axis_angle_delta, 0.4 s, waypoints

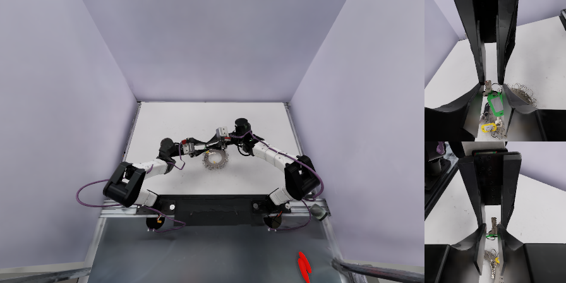R 253 27 235, -14 98 -14, 95 17 27, 18. L 261 35 209, 16 -99 6, -93 -17 -34, 29. Camera -165 8 956, 52 0 -85, -1 -100 0

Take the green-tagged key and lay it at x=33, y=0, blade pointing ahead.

right position: 2.7 -8.8 -0.2; rotation: 0.01 0.09 -1.00 8.6; gripper: 3.6
left position: -0.2 8.4 -3.4; rotation: 0.09 0.64 0.76 23.0; gripper: 0.0
